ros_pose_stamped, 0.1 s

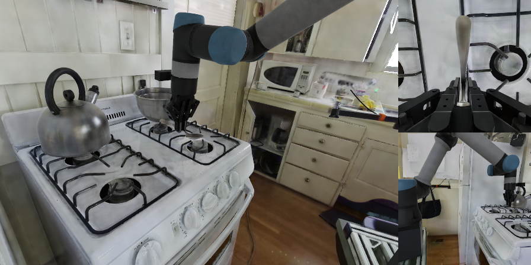R 656 -132 102, 7 -3 -100, -37 -93 0, 11. Camera 406 381 340, 31 -86 -41, -93 -37 6
pose: {position: {x: 0.6558, y: -0.1316, z: 0.1022}, orientation: {x: 0.982, y: -0.188, z: 0.037, w: 0.006}}
gripper: {position: 0.0109}

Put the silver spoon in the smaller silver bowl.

pose: {position: {x: 0.6627, y: -0.1383, z: 0.1218}, orientation: {x: 0.981, y: -0.187, z: 0.055, w: 0.010}}
gripper: {position: 0.0000}
